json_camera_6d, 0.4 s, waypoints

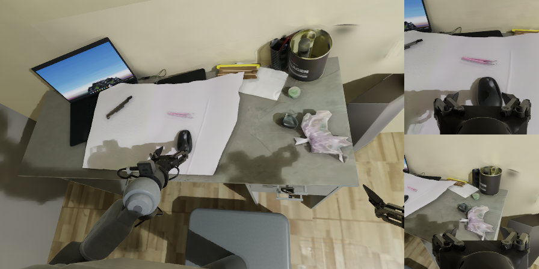R 398 98 536, -10 -46 88, 92 -38 -9, 89. L -103 44 895, 17 -45 88, 97 -10 -24, 89. Camera 850, -26 -38 -89
{"right": {"position": [0.398, 0.098, 0.536], "rotation": [-0.380, -0.801, -0.463, 0.919, -0.383, -0.092], "gripper": 0.089}, "left": {"position": [-0.103, 0.044, 0.895], "rotation": [-0.191, -0.890, -0.414, 0.967, -0.099, -0.235], "gripper": 0.089}}

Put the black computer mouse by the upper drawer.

{"right": {"position": [0.398, 0.098, 0.536], "rotation": [-0.380, -0.801, -0.463, 0.919, -0.383, -0.092], "gripper": 0.089}, "left": {"position": [-0.081, 0.033, 0.898], "rotation": [-0.214, -0.894, -0.394, 0.966, -0.135, -0.221], "gripper": 0.089}}
